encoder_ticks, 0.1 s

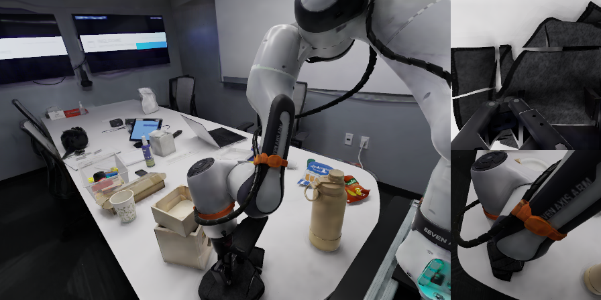R joints -10 47 37 -130 -54 147 52, 350 264 31, -18 -7 -98, -33 94 0, 61. Camera 32 516 603, 71 -57 -42, -66 -75 -10
1937,2580,2466,572,1430,3720,2637,61

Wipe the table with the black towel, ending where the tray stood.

2005,2619,2456,622,1416,3725,2693,60
